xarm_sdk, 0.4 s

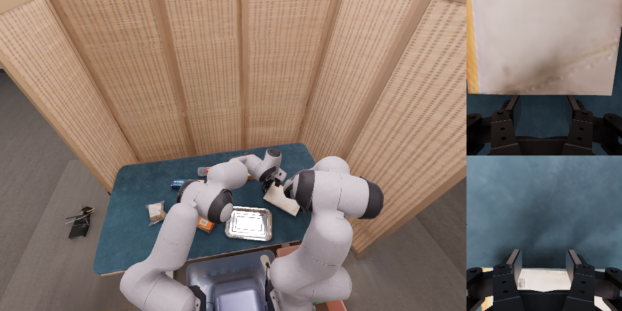R 401 -425 50, -1 1 -100, -79 61 1, 45. L 540 -242 50, 0 1 -100, -79 61 1, 45. Camera -121 -10 1131, 66 -3 -75, -8 -100 -3
right.set_servo_cartesian([401.3, -425.4, 50.2, 179.3, 0.0, -127.7])
right.set_gripper_position(451)
left.set_servo_cartesian([540.2, -242.4, 50.4, 179.7, 0.5, -127.6])
left.set_gripper_position(446)

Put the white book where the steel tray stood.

right.set_servo_cartesian([444.2, -349.6, 35.1, 179.3, 0.1, -121.5])
right.set_gripper_position(452)
left.set_servo_cartesian([557.0, -168.4, 37.1, 179.1, -0.2, -121.8])
